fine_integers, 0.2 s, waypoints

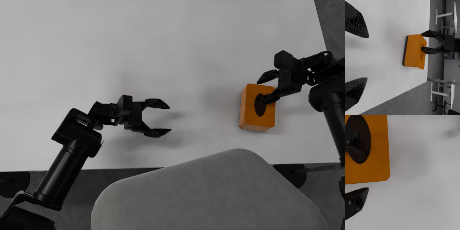R 486 -322 61, 10 46 -88, 98 -22 -1, 63. L 377 18 86, 4 -91 -42, -100 -4 0, 76. Camera 145 15 885, 29 -1 -96, -3 -100 0
48573,-32164,6089,-21746,-17395,-5321,6307,37663,1776,8555,15573,-14958,9941,7637

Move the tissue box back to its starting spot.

48474,-32397,6737,-21751,-17407,-5335,6300,37657,1771,8542,15582,-14948,9941,7611
